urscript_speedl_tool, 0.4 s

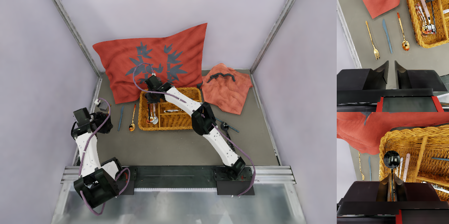R -154 879 591, -43 78 45, 89 44 9, 7. L -355 826 402, 19 71 68, 97 -1 -26, 18. Camera 963, -3 86 50, 100 4 0

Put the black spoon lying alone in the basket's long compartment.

speedl(in_tool([-0.011, 0.008, 0.018, 0.01, 0.00, 0.00]), a=5) # right
rq_move(255) # right
speedl(in_tool([0.000, 0.000, 0.000, 0.00, 0.00, 0.00]), a=5) # left
rq_move(202) # left
